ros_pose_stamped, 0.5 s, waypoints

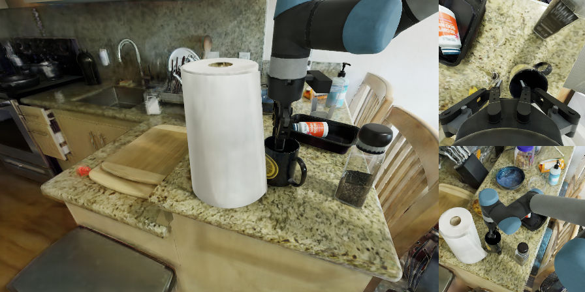R 499 287 89, 0 0 -100, -86 50 0, 40. Camera 136 606 355, 78 -34 -52, -41 -91 -3
pose: {position: {x: 0.4994, y: 0.2872, z: 0.0891}, orientation: {x: -0.499, y: 0.867, z: 0.000, w: 0.001}}
gripper: {position: 0.0402}

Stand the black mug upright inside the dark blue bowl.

pose: {position: {x: 0.4990, y: 0.2861, z: 0.0864}, orientation: {x: -0.503, y: 0.865, z: -0.002, w: -0.002}}
gripper: {position: 0.0001}
